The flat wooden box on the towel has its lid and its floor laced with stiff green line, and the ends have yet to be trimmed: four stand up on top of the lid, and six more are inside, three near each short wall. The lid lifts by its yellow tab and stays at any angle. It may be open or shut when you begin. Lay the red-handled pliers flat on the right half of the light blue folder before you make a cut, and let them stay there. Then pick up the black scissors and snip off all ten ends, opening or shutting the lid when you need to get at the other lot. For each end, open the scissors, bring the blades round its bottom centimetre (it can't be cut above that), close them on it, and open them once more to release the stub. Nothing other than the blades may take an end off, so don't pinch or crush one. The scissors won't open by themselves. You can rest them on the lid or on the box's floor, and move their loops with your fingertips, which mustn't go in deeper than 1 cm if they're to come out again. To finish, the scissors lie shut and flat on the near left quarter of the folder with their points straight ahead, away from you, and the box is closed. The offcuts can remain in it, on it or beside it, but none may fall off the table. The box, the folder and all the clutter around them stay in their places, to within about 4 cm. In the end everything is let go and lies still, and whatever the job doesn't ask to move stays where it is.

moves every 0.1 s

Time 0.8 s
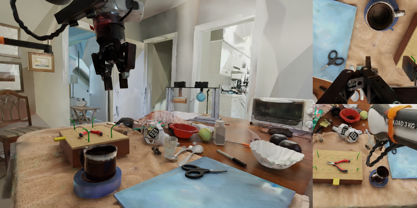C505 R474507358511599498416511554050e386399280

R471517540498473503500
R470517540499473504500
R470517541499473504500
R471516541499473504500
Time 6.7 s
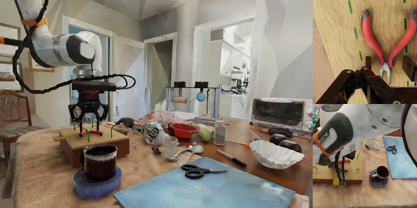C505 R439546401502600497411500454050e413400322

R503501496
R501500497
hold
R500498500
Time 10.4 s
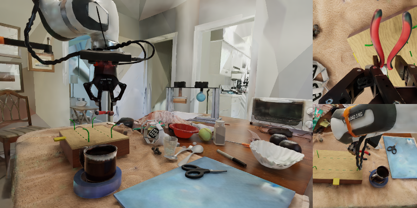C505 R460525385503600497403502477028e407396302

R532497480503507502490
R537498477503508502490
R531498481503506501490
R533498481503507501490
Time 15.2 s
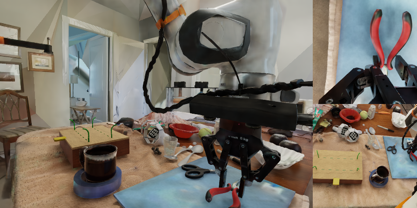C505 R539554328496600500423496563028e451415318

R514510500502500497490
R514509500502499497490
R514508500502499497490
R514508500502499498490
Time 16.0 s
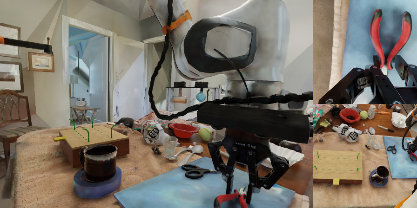C505 R543557328497600502422497563028e454417319

R499499502
R498497501
R498497500
R498498500
R498498499
R498498499
R498498500
R498498500
R498498499
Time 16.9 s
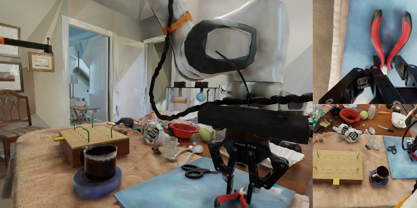C505 R544557328497600502422497563028e454418319

R498498499500500500518
R498498499500500500518
R498498499500500500518
R497499499500500500512
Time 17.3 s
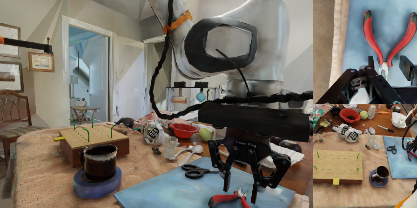C505 R544557329498600502422497563044e454417319

R497500499
R497501499
R498501499
hold
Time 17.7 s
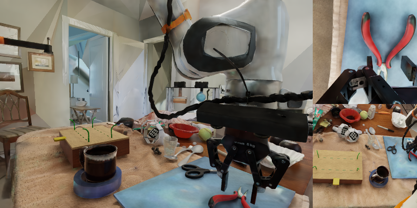C505 R543557328497600503422496563046e453417318

hold
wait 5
R500483500
R499465500
R493444503499501500500
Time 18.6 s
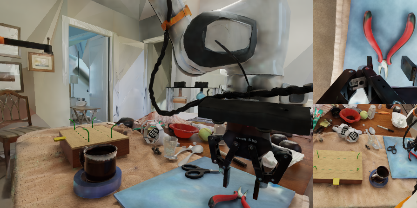C505 R544553328499600503422497562046e451415317

R483429506499502501500
R468425513498504501500
R455428517498506501500
R447448520498506501500
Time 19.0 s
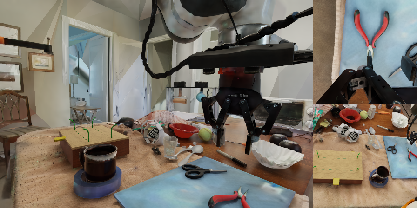C505 R539532333500600503423498564046e439406312

R443466520498505501500
R444481518498505502500
R456490511498504502500
R459495512498504501500
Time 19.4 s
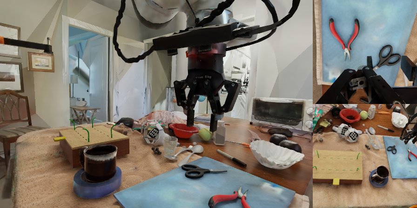C505 R524526339499600503425497566046e427400306

R460496513497504500500
R457497517497505500500
R465497515498504499500
R465496516498504498500
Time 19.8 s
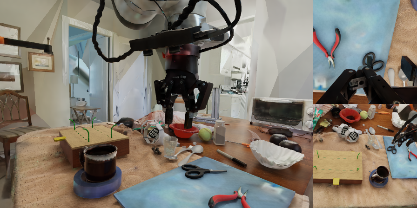C505 R513526344498600502426497567046e420398303

R464496516498504498500
R460497518498505498500
R468496515499504498500
R467496516499504497500
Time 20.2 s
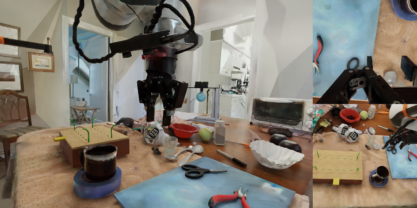C505 R501526349497600501427497568046e414396299

R466496516498504497500
R462496518498505497500
R469496515498504497500
R468496516499504497500
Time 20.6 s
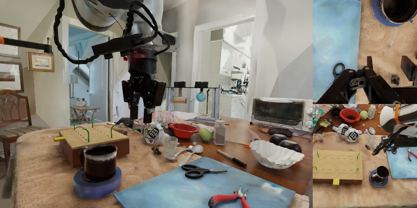C505 R490526354498600501428498570046e409396296

R467496516499504497500
R462497518499505497500
R469497515498504498500
R468496516498504497500
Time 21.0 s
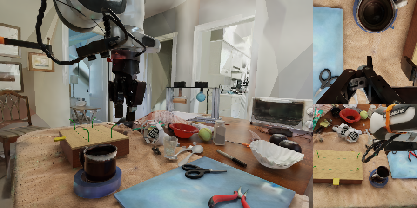C505 R479526359499600500430499571046e404396293

R467496517499504497500
R463496519499505497500
R470496516499504498500
R468496517499505498500
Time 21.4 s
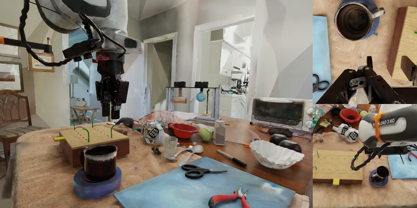C505 R468526364500600499431500572046e400396291

R466496519499505498500
R461496522499505499500
R467496519500505499500
R465496519500505499500
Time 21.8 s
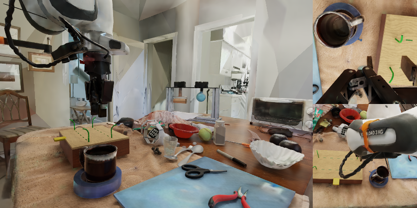C505 R458526369501600498432502573046e397396289

R464496519500506500500
R459496522500506500500
R465496519500505500500
R464497520499505500500
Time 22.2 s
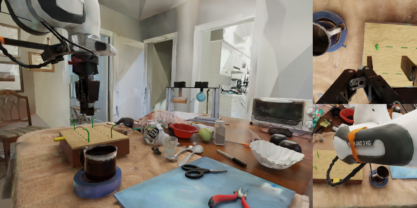C505 R447526374502600499433502574046e395396288

R462498520499505500500
R459499522499505500500
R464499519499505500500
R468501517499505500500
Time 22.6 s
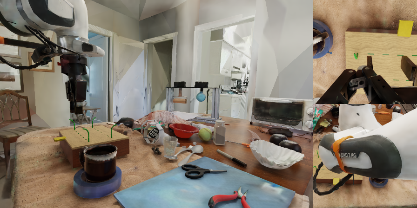C505 R437526379503600499435503576046e394397288

R473503515499505500500
R476504514499505500500
R478505514499504501500
R481506514499504501500
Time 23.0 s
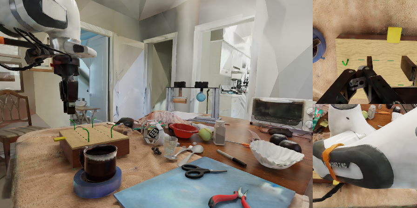C505 R431526381503600498436504576046e393397289

R484506513500504501500
R486505513500504501500
R486504513500504501500
R486504513500503501500
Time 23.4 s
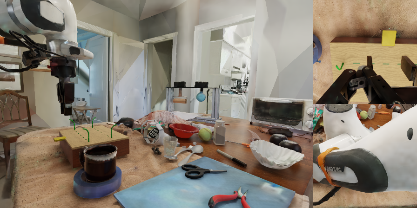C505 R428528383503600498436504577046e393396290

R486504513500503501500
R488503513500503501500
R491502511500503501500
R493502510500503501500
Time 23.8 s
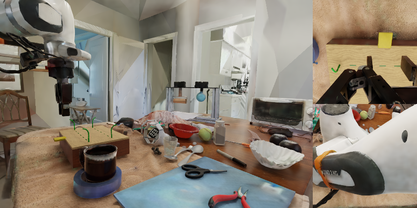C505 R426528384504600498436504577046e393396291

R494501510500503502500
R494501510499503502500
R494501510499503501500
R495500509
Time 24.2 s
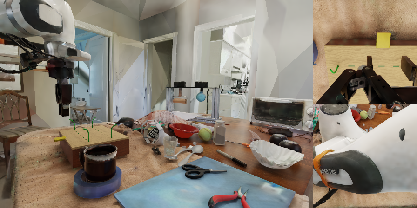C505 R425528384503600498437504578046e394396291

R496500507
R498500504
hold
hold
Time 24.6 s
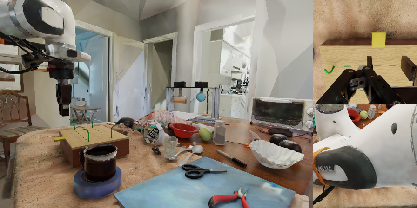C505 R424529387503600498439504579046e395396294

R501499498
R501499497
R501499497
R501499497
R501499497
R501498498
R501498498
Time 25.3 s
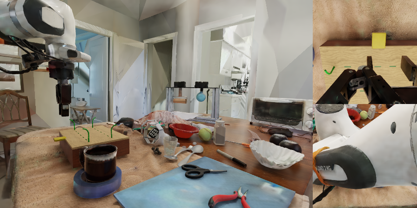C505 R424529386502600497439504579046e395396294

R502498499
R502498499
R502498499
R502499499
hold
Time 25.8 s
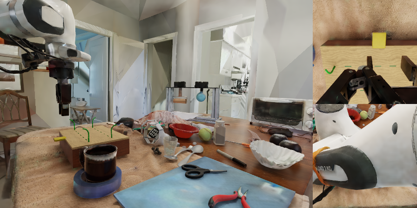C505 R424528386503600497439504579046e394396293

hold
hold
R498513496502500498509
R495525492504500495509
R491536490506500493507
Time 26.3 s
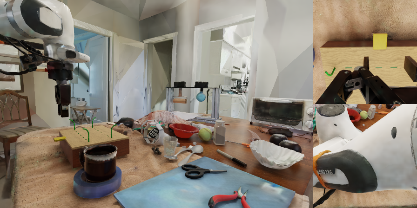C505 R424531385504600499439504579055e394396294

R490541489507499491500
R491534492506499493500
R494531495505500495500
R496527499504500496500
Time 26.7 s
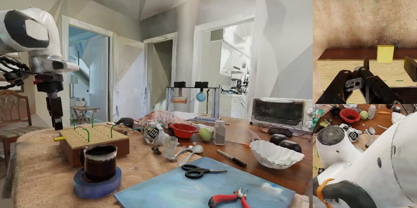C505 R422540382511599503439505579055e394396297

R497524502504500497500
R496523503503500499500
R496521504
R496519505
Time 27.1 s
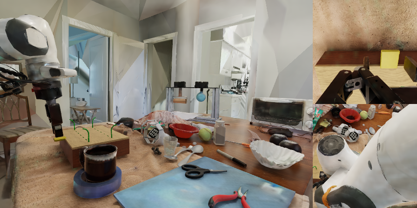C505 R422545381514599504439505579055e395396302

R495515505
R494514506
R494514507
R494514507
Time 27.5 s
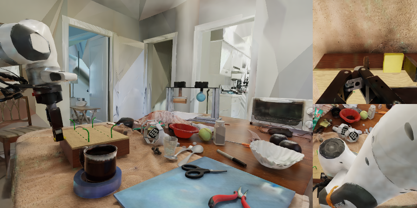C505 R423548380515599504439506579055e397396306

R494514508
R493511508502499502500
R492508508502499502500
R492506508502499502500
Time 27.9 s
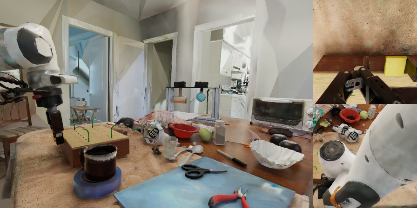C505 R423550380515599504439506579055e399396309

R492504508502499502500
R492504508502500502500
R492503508503500502500
R493503507502500502500
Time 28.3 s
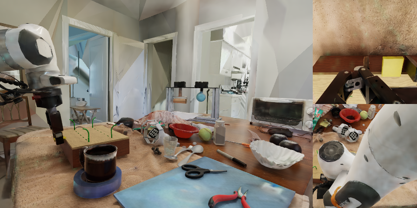C505 R422550381515599505439505579055e400396310

R495503505
R498502503
hold
hold
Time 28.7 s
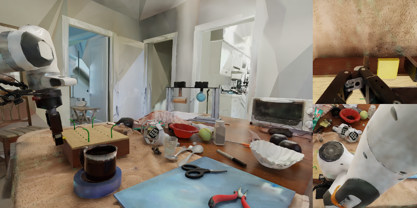C505 R421551383513599506439503579055e401397311

hold
hold
hold
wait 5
R500499499500500500460
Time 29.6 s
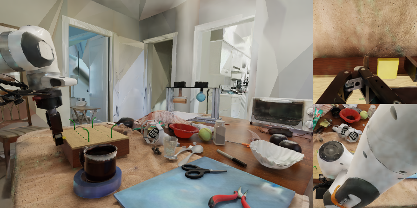C505 R421551383513599506439503579054e401397311

R500499499500500500460
R500499499500500500460
R500499499500500500460
R500499499500500500465
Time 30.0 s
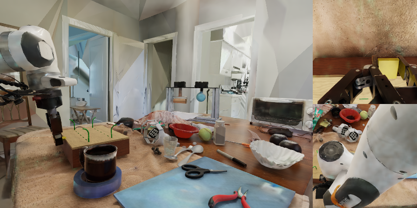C505 R421551383513599506439503579031e401397311

R500499499500500500469
R500499499500500500469
R500499499500500500469
hold
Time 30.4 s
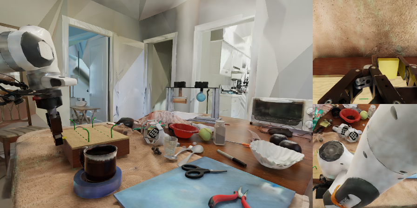C505 R421551383513599506439503579031e401397311

hold
hold
hold
hold
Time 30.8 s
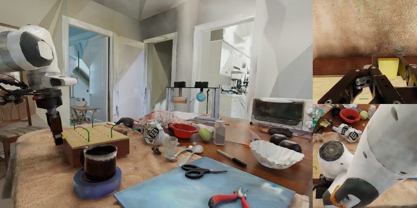C505 R421551383513599506439503579031e401397311

hold
R500491499499499501490
R501482500497499503490
R502467501495499505490
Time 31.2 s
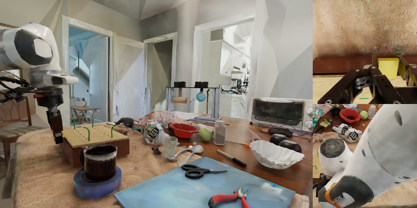C505 R421549383510599505439503579031e399396308

R503456503494499506490
R508445508493500507490
R513439511493499509490
R519438516492499510490
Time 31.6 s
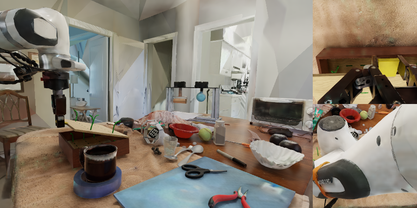C505 R423535384503600498439503579031e395396297

R523439519491499511490
R529444524491500511490
R533448527490500512490
R539453532490500512490
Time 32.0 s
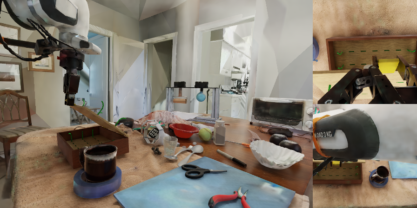C505 R428518389493599491438502579031e397396295

R544458536489500512490
R547467539489500512490
R549474540490500511490
R545482537491500509490
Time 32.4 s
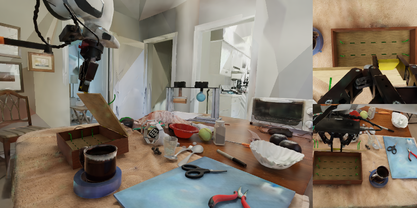C505 R437508396482597484438502578031e404396305

R547486537492500508490
R550487538491500508490
R549488535492500507490
R554491537492500507490
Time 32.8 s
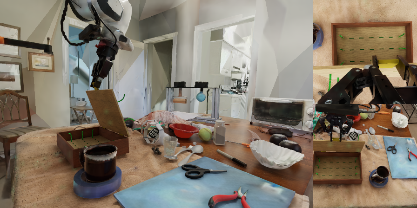C505 R444504404473594477438501578031e414399317

R558495538492501507490
R556497534493501506490
R557502534493501505490
R556505532494500505490
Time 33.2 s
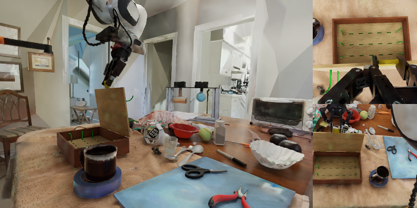C505 R453502411466590472438501578031e423404328

R550507527495500503490
R548510525496500502490
R546511522496500502490
R544512520496500501490
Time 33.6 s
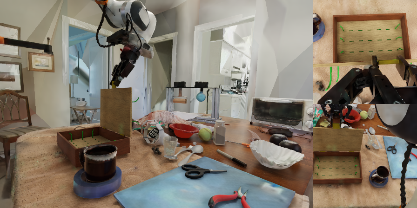C505 R458502417461587468438501578031e429411336

R539512516
R538513514
R536513512498500499490
R536514511498501500490
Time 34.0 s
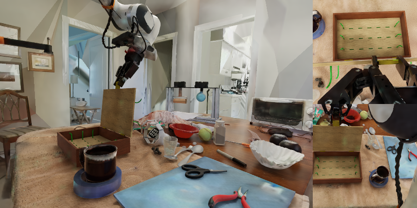C505 R461502419460585466437501578031e433415341

R536515511
R536515511498501500490
R536516510
R534515509
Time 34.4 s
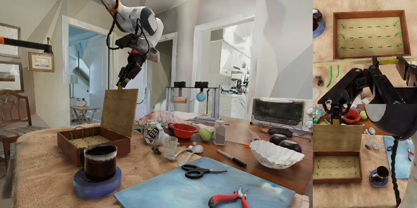C505 R463503421458584465437501578031e435418344

R532514507
R530514505
R528513504
R527513503
